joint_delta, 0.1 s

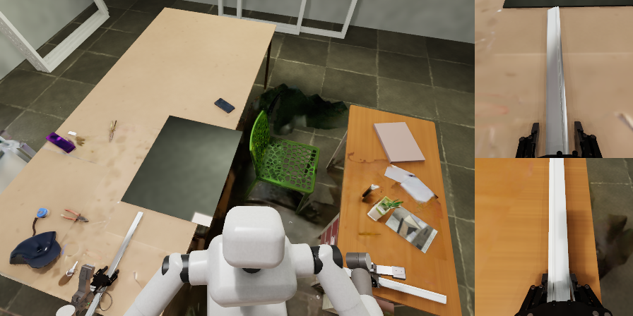R joints -69 25 37 -118 99 -16 -72, -29 -609 -10, -21 -61 -77, -95 32 0, 31. L joints 71 42 -47 -63 -44 -24 -66, 81 629 16, 73 -24 -64, -32 -95 0, 52. Camera -151 45 1288, 54 -3 -84, -6 -100 -1

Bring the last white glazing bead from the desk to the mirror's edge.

R445499564451527547514469 L558485445416489549514511
